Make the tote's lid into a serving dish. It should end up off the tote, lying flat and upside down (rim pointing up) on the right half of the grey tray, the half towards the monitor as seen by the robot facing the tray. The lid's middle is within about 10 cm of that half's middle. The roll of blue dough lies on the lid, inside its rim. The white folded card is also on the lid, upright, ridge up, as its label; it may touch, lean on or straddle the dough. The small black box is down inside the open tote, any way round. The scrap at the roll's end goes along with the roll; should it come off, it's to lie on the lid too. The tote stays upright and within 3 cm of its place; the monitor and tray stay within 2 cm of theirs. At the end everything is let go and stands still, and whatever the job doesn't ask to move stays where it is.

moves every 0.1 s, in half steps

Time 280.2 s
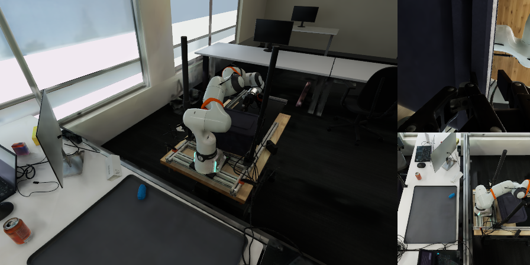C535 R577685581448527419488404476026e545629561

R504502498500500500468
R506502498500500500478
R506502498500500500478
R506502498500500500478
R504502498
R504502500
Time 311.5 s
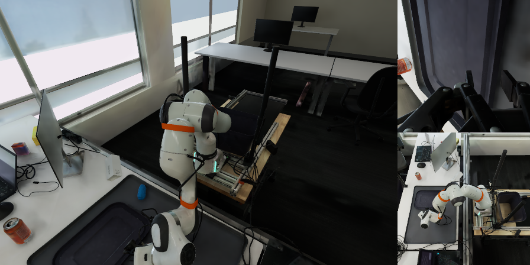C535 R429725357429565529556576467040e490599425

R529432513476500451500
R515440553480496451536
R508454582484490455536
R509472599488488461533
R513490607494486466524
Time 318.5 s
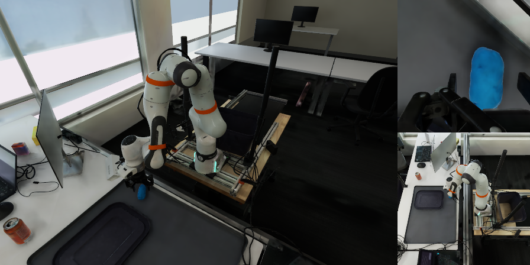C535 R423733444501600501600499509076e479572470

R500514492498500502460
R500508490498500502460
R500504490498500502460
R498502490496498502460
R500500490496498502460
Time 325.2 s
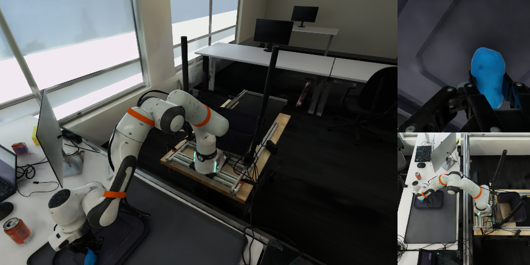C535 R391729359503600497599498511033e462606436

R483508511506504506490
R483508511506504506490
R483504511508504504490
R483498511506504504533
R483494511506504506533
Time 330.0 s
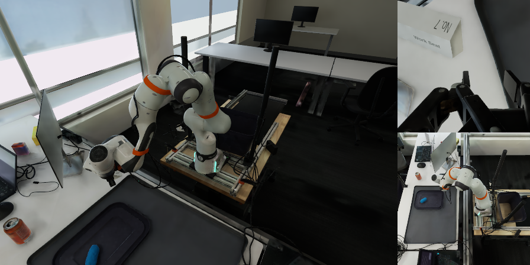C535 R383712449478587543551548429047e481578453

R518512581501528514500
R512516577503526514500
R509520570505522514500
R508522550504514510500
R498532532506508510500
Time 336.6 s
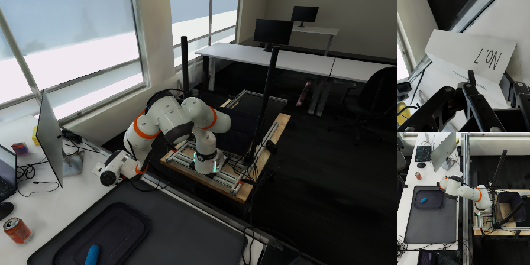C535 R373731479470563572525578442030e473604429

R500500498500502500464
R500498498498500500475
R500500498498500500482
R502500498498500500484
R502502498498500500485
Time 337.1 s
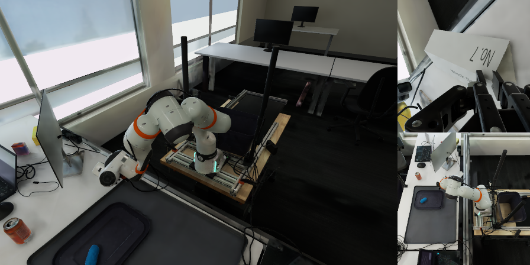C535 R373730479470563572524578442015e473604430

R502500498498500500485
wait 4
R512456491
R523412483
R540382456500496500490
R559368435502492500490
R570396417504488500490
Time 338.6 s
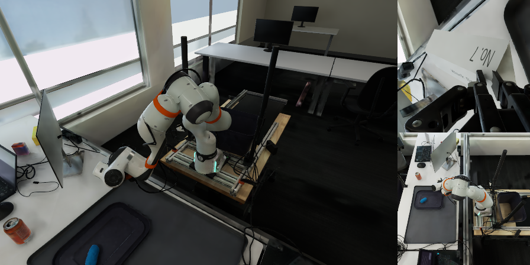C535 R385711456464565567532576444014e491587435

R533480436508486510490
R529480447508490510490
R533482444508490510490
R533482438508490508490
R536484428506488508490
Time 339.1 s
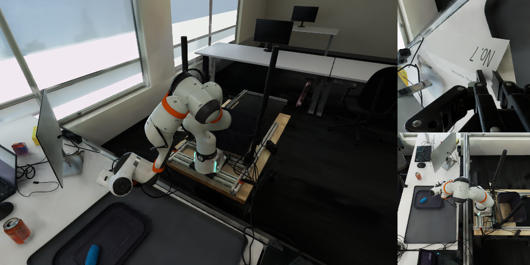C535 R391711443457563565536578448014e497586434

R527484441506490508490
R527482437506490510490
R525482431506488510490
R530482421505486512490
R521482437505490512490
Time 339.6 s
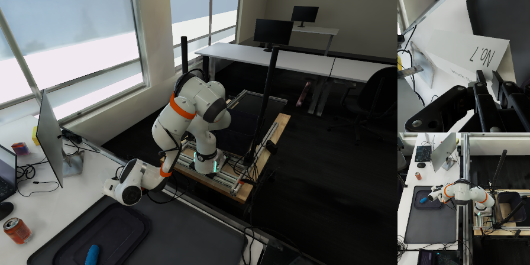C535 R398711430452563561540578452014e502586433

R523480433507490512490
R523482429507488512490
R526482419505486512490
R519484437505490512490
R521484435505490512490
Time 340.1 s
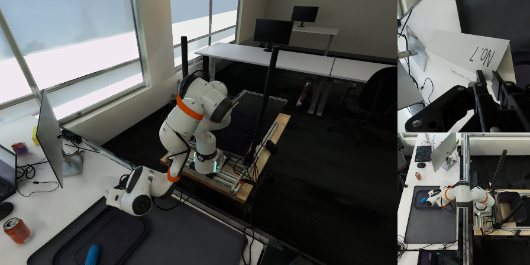C535 R404710416447562557544578456014e507586432

R521484431507490512490
R526486419507488514490
R519488435507490514490
R521490431507488514490
R519492429507488514490
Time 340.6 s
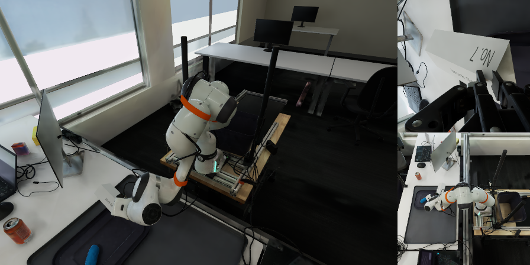C535 R410709404442562553546579460014e510587431

R524494419507486514490
R515494435507490514490
R517496431507490514490
R520500427507488514490
R522502423507488514490
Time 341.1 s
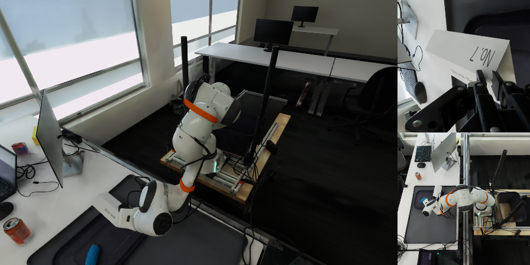C535 R416709390436560548548580464014e513589429

R519502431507490512490
R515512445507492512490
R508520458507494512490
R504526468508496510490
R501528476508498510490
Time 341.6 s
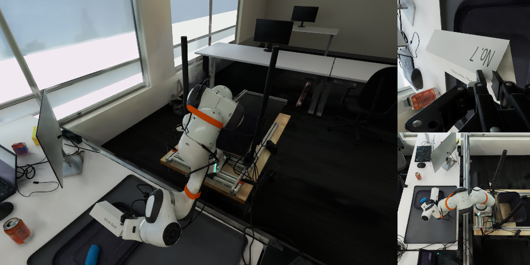C535 R420711381432559545549581468014e516593426

R501526478506500510490
R501524480506500508490
R501520482506500508490
R501520482504500508490
R501520484504500508490
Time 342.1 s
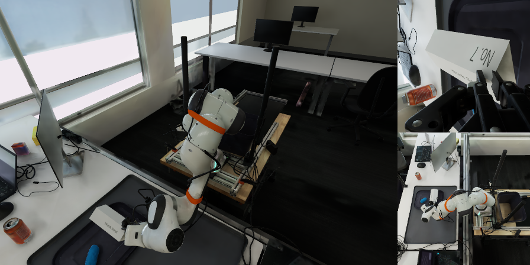C535 R421714378431558544549582469014e517596423

R499518486504500508490
R496514490504500508490
R496512494504502508490
R496510496504502508490
R496510496504502508490
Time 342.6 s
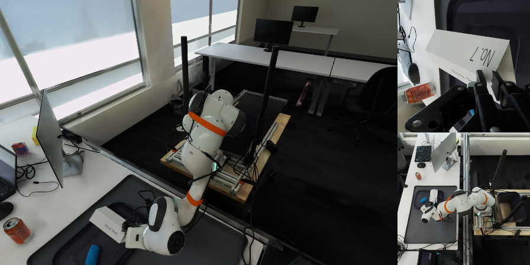C535 R421715377431557544549582470014e517598422

R496508498504502506490
R496508498502502506490
R498504498502502506490
hold
hold
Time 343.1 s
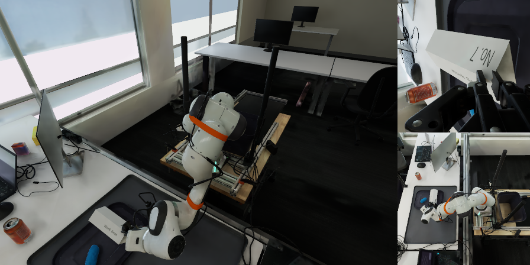C535 R420716377429554545546584471014e518600421

R502496500
R502496502
R500496502
R500496502
R500496504
R500496504
R500496502
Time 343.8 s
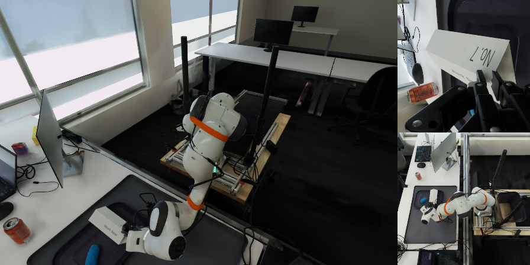C535 R420716377429554545545584471014e518601420

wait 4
R504516504498500494490
R506530504498500490490
R506538502499500486490
R504538498499498486490
R502540494497498486490
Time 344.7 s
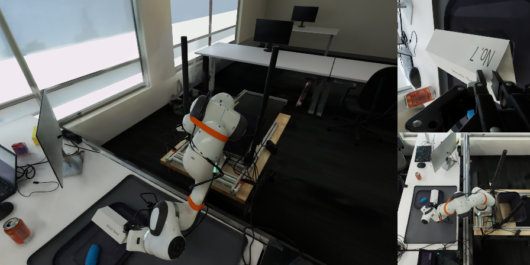C535 R422718378431556547547583469014e518601420

R498542492497496488490
R496542492499496488490
R496540492498496490490
R496542492498496490490
R494542490498496492490
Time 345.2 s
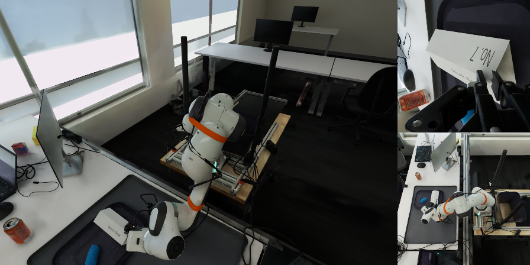C535 R422721378433558546549581468014e517601420

R494542490498496492490
R492538490500496494516
R493532488500496494516
R491528488498496494516
R491526486498496494508
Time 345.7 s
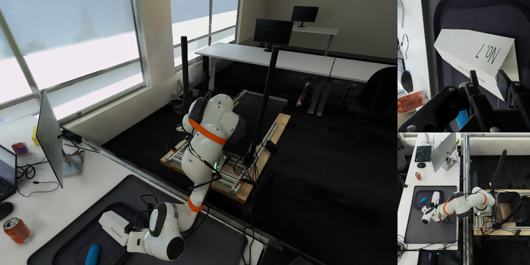C535 R423723379434558547549581469030e517602419

R491524486498496494500
R491524486498496494500
R491520488500496496500
R492514490
R496508492
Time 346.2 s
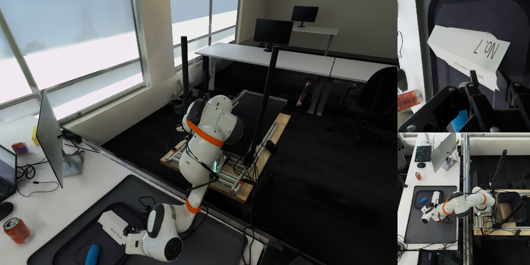C535 R421726377434560545552580469030e515604418

R500504494
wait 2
R502496502
R502496504
R502496504
R502496504
R502496504
R502496504
R502496504
R502496504
R502496504
R502496504
R502496504
R502496504
R520492491
R539486480
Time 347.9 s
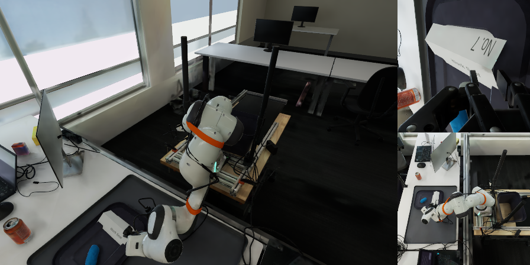C535 R422727376434560545552580469030e516604418

R564458465
R578430456500498500500
R594402462502490494500
R605386475505480488500
R612378495509470482500
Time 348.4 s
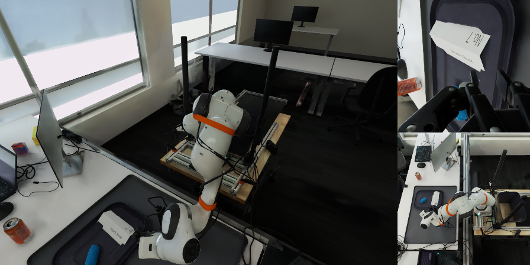C535 R437715369433561542556579473030e521596425

R613376513511462481500
R613376525513456479500
R613378533513452477500
R613380533513450477500
R615380534513450477500
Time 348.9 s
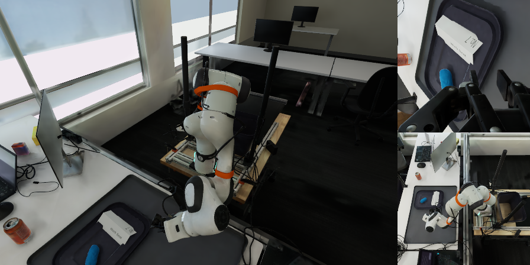C535 R459694370433568530570571496030e521577445

R615380532511448477500
R615380528511448477500
R613380525509448478500
R609378523509448478500
R607378523509448480500
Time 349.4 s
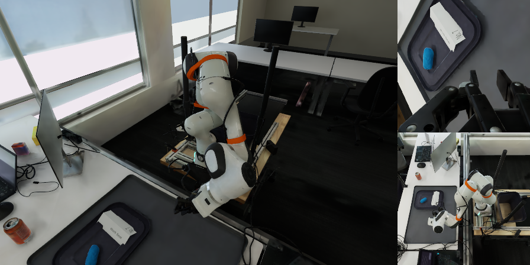C535 R483675374438577516578558525030e511566468

R605378521509450480500
R605378519509450480500
R609382519509452480500
R611384519511452479500
R611382517511454479500
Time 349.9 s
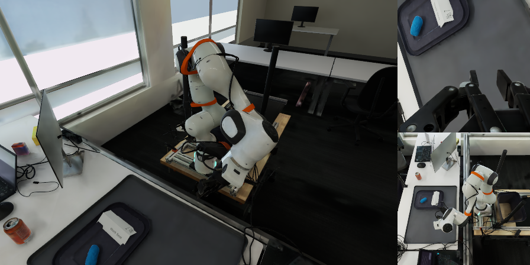C535 R504655378447585503572544553030e502564484

R611380513511454479500
R612378509511454481500
R612378507511454481500
R612378507511454481500
R614378505511456481500
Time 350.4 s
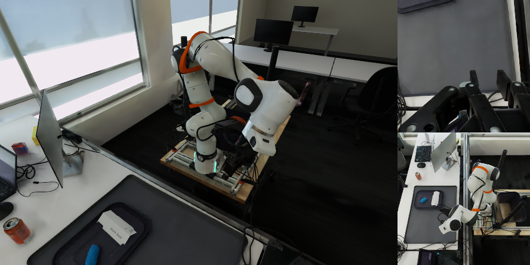C535 R526635382461592495558528577030e497565490

R614378503511456481500
R614378503511456481500
R616378502511456483500
R616378500511456483500
R618380498511456483500
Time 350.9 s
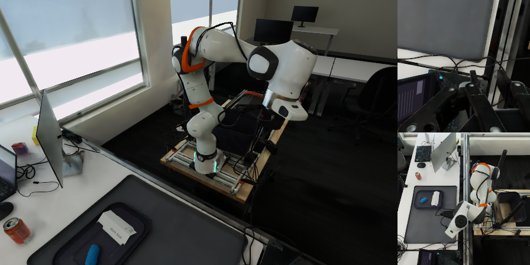C535 R548614386478597493535515593030e498565489

R622382494511456483500
R623384492511456484500
R625384490511456484500
R627384490511456484500
R629384490511456484500
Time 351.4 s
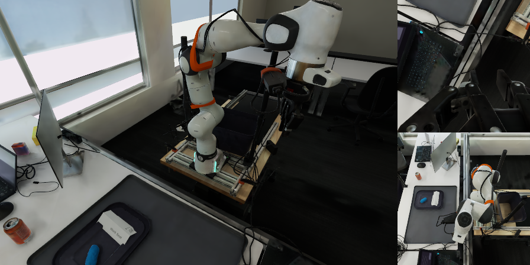C535 R569594390495600496506504600030e507564483

R629384488511456484500
R593416480506470492500
R559450473502484498500
R530480469500496504500
R513492471
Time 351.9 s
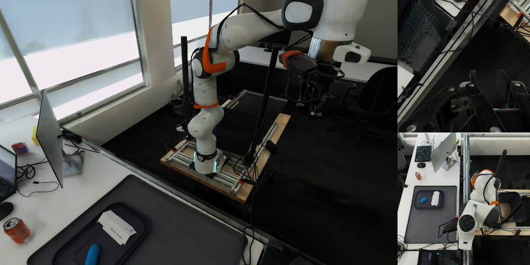C535 R583583391502600500489500599030e519565475

R505494476
R503494480
R503494482
R503494488
R500496492
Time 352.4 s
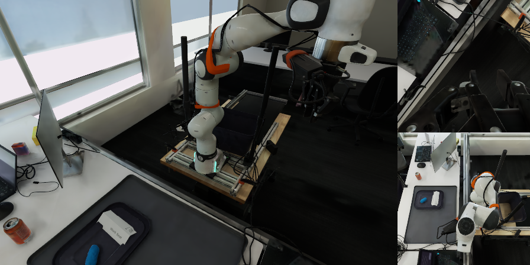C535 R584582388500600500490500600030e522566472

R500498496
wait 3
R498502504
R500502504
R500502504
R500502504
R500502504
R500502504
R500500506e496498504
R506498510500496500500e496498504
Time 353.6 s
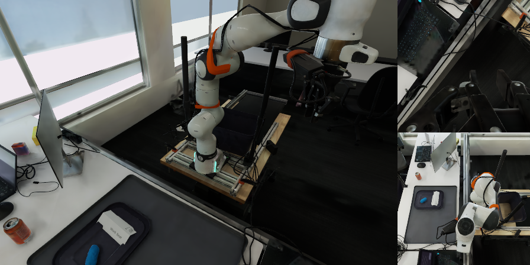C535 R584582388500600500491500600030e523566471

R513496517500492498500e496498506
R523490527500488498500e498498510
R532486538498484496500e497498512
R542480548498480496500e497496516
R549474560496476496500e499496518
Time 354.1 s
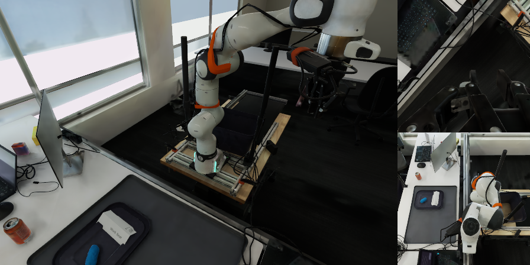C535 R589580393502600500482501598030e523566473

R555470571496472496500e499496520
R560468579496468496500e501496522
R564464589494464494500e503496524
R566462595494462494500e505496526
R565460605494460494500e507496528
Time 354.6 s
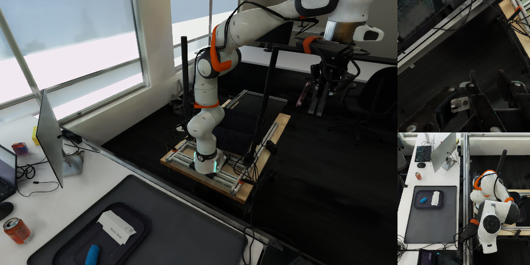C535 R602575410506600498461504592030e523565477

R565460613494456496500e509498530
R564462621492454496500e510498533
R564462629492452496500e510498535
R561466637492452498500e510498537
R555468645492450498500e510500539
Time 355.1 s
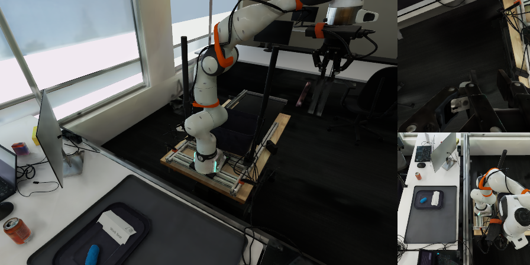C535 R616569437509600496435509575030e524565484

R553472651490448500500e512500541
R547476656490446500500e510502543
R542482662490446502500e512502545
R536488666490446502500e512504547
R530496666492446504500e512504547
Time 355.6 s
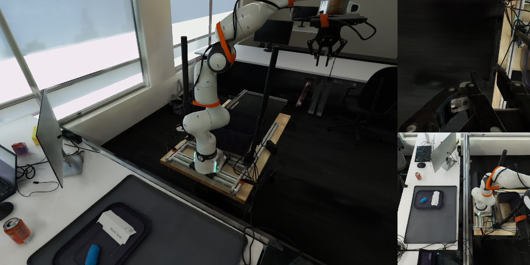C535 R626567471509599493412511546030e527565492

R524502665492446504500e512506547
R518508663492446506500e514508547
R512514659492446506500e516508547
R506518656492448508500e516510545
R501522652494450508500e518512545
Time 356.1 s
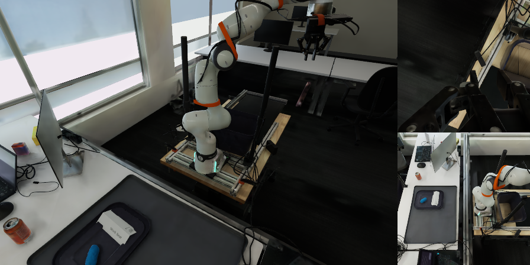C535 R630573506506599492401507511030e529567501

R497526646494450510500e520512543
R493528638496452510500e520514541
R490530630496452510500e520514539
R486528621498454510500e518514537
R482526615498458508500e518514533
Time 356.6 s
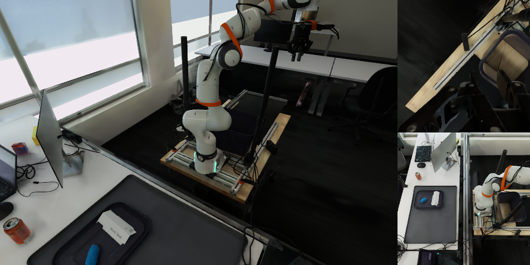C535 R628583536499600490402497479030e532569509

R481524607500460508500e519514531
R479522597502462508500e519514527
R478518587502464508500e519514523
R478514577502468508500e519512521
R481508567504472506500e517512519
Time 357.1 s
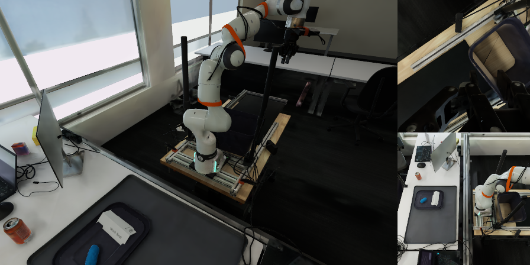C535 R623592556493599489411489456030e535571514

R483502559504476504500e515510517
R486498547504478502500e513510513
R486492537504482502500e512508511
R491486528504486500500e512506507
R495480516504492498500e510506504
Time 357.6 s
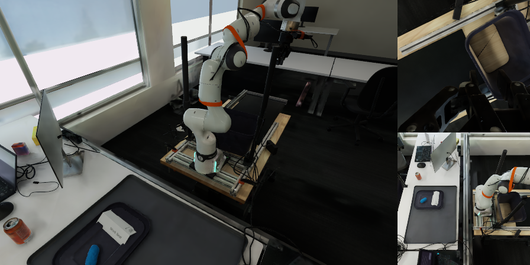C535 R619597565489599489418485446030e536573516

R500476506504496496500e508504502
R502474500
R504472498
R504472498
R504472498
